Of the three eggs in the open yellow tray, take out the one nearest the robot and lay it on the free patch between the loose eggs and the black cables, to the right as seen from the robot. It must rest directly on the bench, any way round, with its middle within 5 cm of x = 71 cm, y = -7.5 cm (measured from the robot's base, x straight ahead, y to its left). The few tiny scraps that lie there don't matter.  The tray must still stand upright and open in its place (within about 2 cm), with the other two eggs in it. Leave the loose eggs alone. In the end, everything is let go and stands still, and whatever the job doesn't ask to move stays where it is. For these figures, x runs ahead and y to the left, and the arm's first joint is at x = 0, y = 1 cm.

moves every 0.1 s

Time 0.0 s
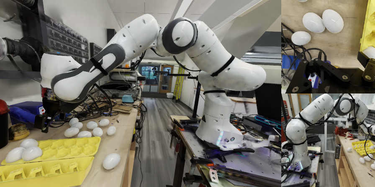C512 R399568348468594515501516401088e530465347

R502489496499498499474
R503478492497497499474
R510466478495494497477
R517457465493491496486
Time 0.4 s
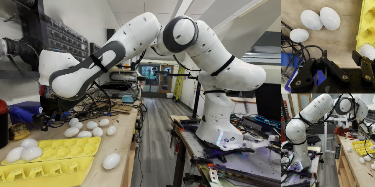C512 R399564344468594513503514401064e531464347

R528462451491489494500
R536472441491488493500
R539486444492489493500
R538495450493490494500
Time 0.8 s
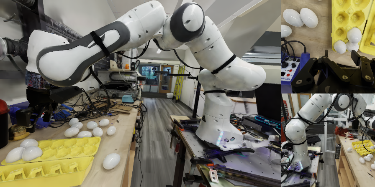C512 R404557327470596501513506401062e534457346

R532500463494492495500
R527500472495493496500
R519498485497495497500
R514495494498496498500
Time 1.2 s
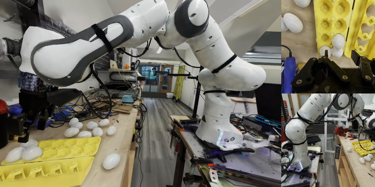C512 R410558317474596496519501402062e535455345

R510494500
R509494502
R508494502
R508494502
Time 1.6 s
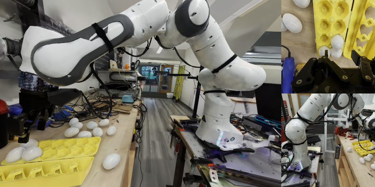C512 R410558317474597495520500402062e536455345

R507494502
R506496502
R504498501
hold
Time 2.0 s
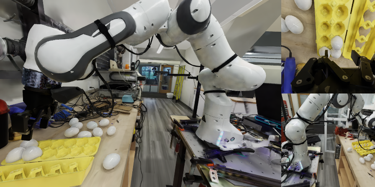C512 R412556318475597494521500402062e537453346

hold
R498502499
R498501499
R497501500
R497501500
R497501500
R497501500
R497501500
R497501500
R497501500
R497501499
R497501499
R497501499
R497501499
